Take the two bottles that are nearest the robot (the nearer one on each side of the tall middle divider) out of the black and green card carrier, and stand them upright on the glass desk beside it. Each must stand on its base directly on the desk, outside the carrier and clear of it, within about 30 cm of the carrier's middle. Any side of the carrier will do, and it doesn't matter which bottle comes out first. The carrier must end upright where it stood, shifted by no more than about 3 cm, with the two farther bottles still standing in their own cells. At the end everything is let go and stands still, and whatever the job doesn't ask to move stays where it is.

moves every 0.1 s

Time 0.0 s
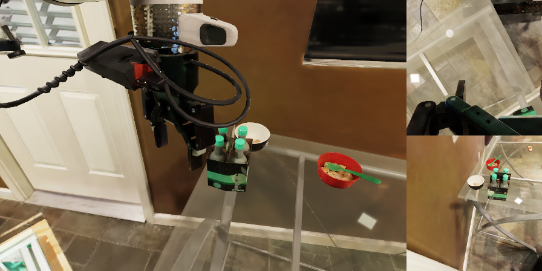C538 R487573328500598479435516574087e397478268

R508504512501507499460
R516509524503513499460
R520510529503515499460
R525512536503518499470
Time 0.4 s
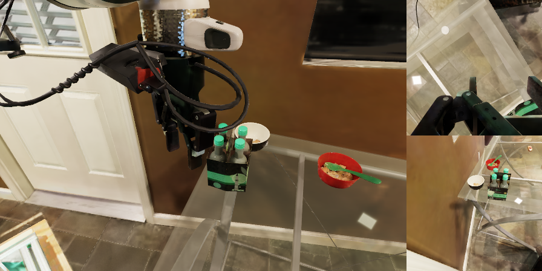C538 R490575332500598481442515580058e400476270

R528512540504521499480
R526510538504520499491
R528511539504520499500
R529511541504522499500
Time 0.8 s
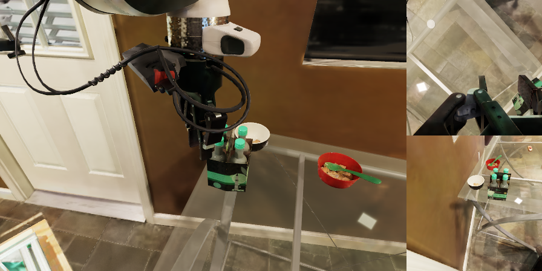C538 R497579342499599485458513590043e409474278

R526509537503520499500
R527510539504520499500
R529511542504521499500
R526510538504519499500
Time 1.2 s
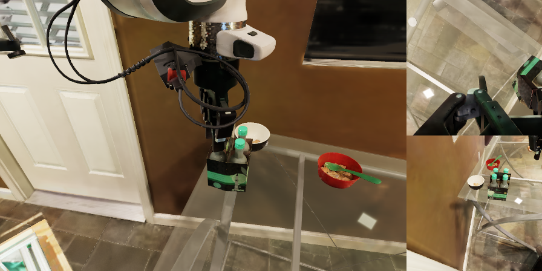C538 R504582351498599489476511596043e418473286

R527511540504520499500
R529512542505522499500
R526510538504520499500
R527511539504520499500
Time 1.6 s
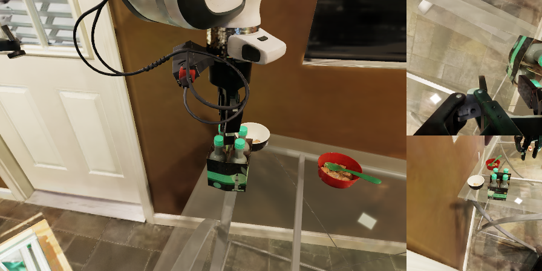C538 R511586361499600492494507600043e427474292

R527511539505520499500
R526510538505519499500
R519507528504514500500
R517505525503513500500
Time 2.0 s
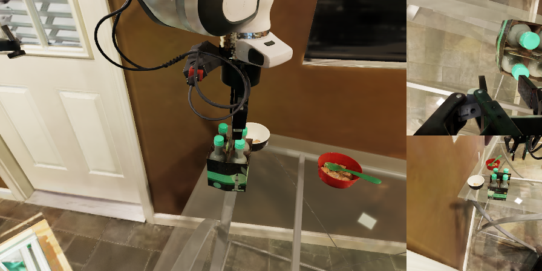C538 R517589369499600496510504599043e434476298

R515503523503512500500
R514502522503511499500
R513502520503510499500
R511502518503509500500
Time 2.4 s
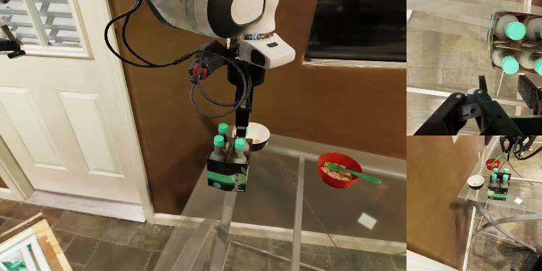C538 R520590373500600497518503598043e438477300

R510502516502508500500
R509501516502507500500
R509501516502507500500
R508501516502507500500
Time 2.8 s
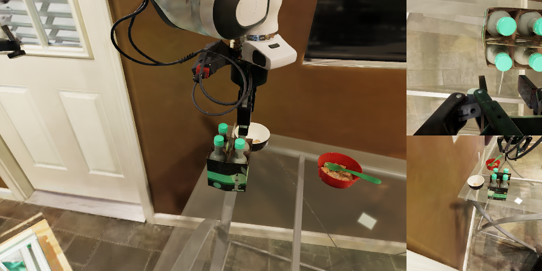C538 R522591375500600498523502597043e440478302

R507500513502505500500
R505500511502504500500
R504499509502503500500
R503498508502503500500
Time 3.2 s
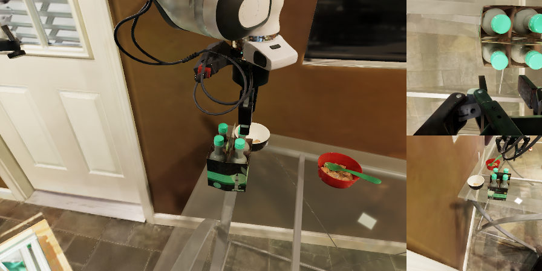C538 R523592377500600499525501597043e441478303

R502498507502503500500
R502498507
R502498506
R501499505
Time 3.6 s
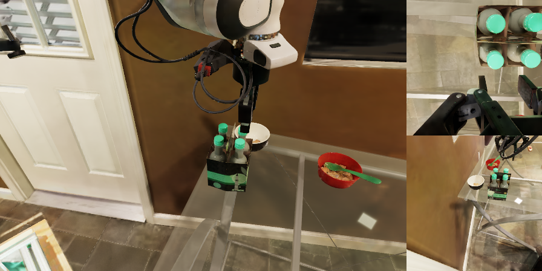C538 R524591378500600500527500596043e441478303

R501500503
hold
hold
hold
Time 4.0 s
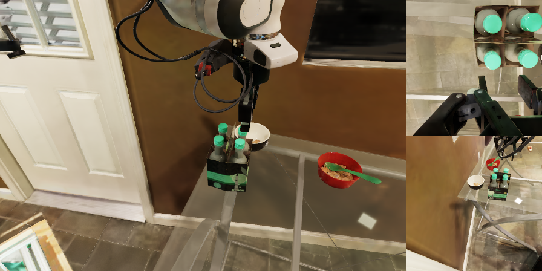C538 R524592379500600500528500596043e442479303

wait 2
R494512499500499500500
R489522499500498500500
R487526499
R489529497
R492526496
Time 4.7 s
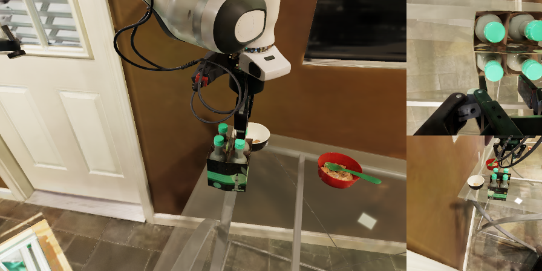C538 R522598380499600501527500596043e443480305

R495523496
R496518496
R497514496
R497512496
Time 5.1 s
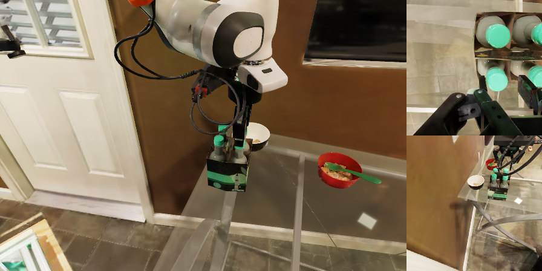C538 R521604380499600501527499596043e445481306

R497511496
R497511495
R497512495
R497511495
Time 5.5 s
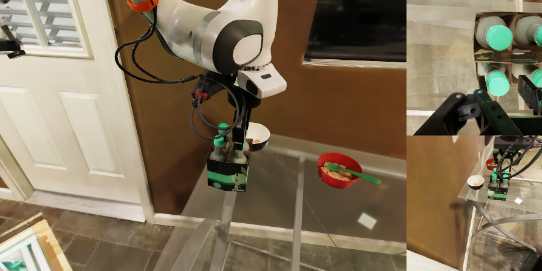C538 R521606380499600501527499596043e446481307

R497508495
R498505495
R498503495
R498502495
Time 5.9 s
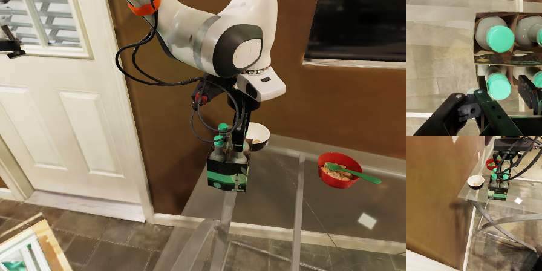C538 R521608380499600501527499596043e447482307

R498502495
R498502494
R498501495
R498500495
R499499496
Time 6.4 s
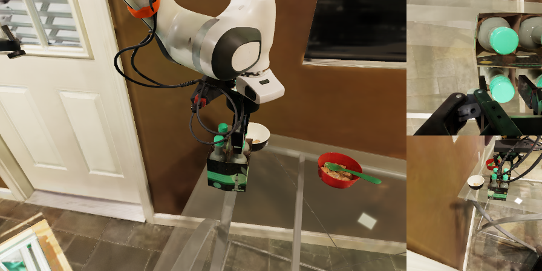C538 R521609379499600501526499596043e447482307

R499498497
R500497498
R500496498
R500497498
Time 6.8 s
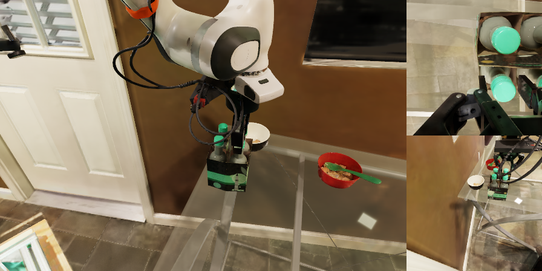C538 R521609379500600500526500597043e446481307

R499498499
hold
hold
hold
hold
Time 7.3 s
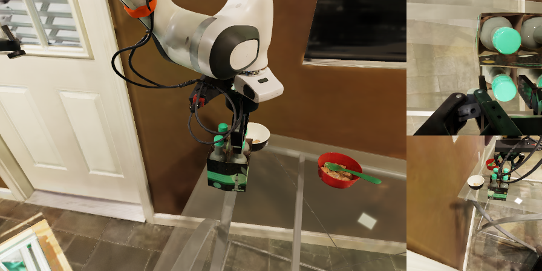C538 R521608379500600500526500597043e446481307

R500501500500500500460
R500501500500500500460
R501500500500500500460
R501500500500500500470
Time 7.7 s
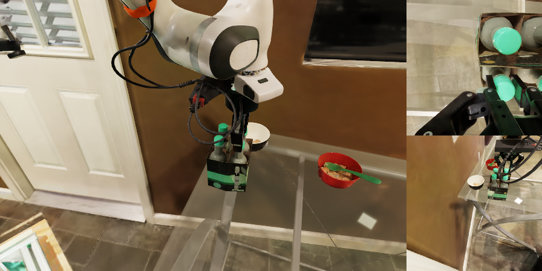C538 R520608379500600500526500597026e446481307

R501500500500500500474
R501500500500500500474
R501500500500500500474
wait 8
R500489500
R500479500
R500459500
R499441500
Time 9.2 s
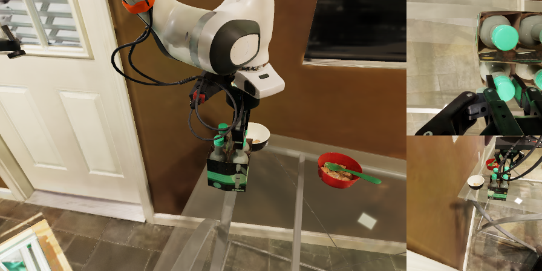C538 R521604378501600500526500596026e444480305

R499426500
R498418501
R497415501
R496416501
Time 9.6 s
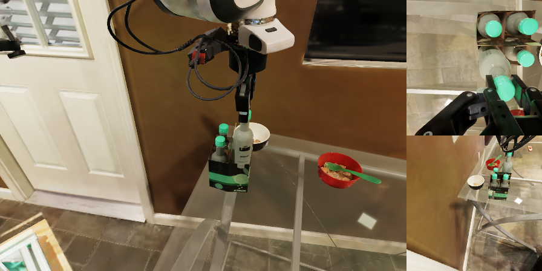C538 R522582378502600499527500596026e437477300

R498429486
R500442470501498503490
R502467458501498504490
R502485453502497504490
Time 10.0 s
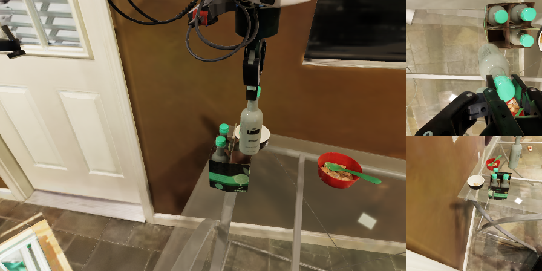C538 R524566368503600498528501596026e430474294

R501498454502497504490
R496515461502497504490
R494526470503497503490
R494533478504497502490
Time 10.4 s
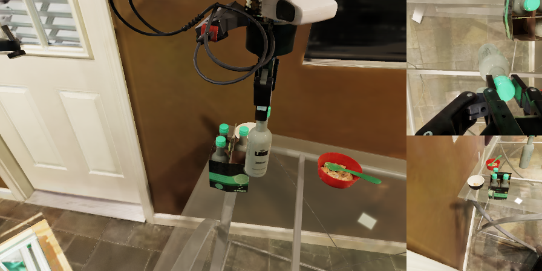C538 R526570355501600496529503596026e428474291

R494539489504497501490
R494542496504497501490
R495544502504497501490
R497532505504497501490
